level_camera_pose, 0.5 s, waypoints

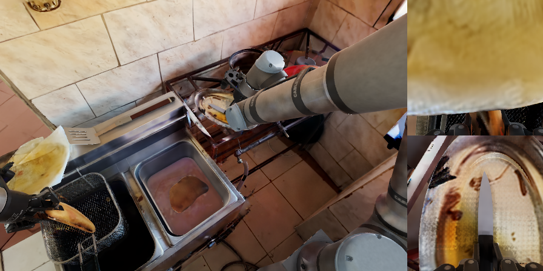R 111 695 602, -29 94 19, 54 0 84, 18. L -429 655 179, 23 96 15, 70 -27 66, 32. Camera 1562, 0 82 57, 100 0 0
R528674400471594519554500584018 L393664295523596515570473566032

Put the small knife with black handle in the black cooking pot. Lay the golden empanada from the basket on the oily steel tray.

R532635408485598509559501581000 L396641282523596515570473566031
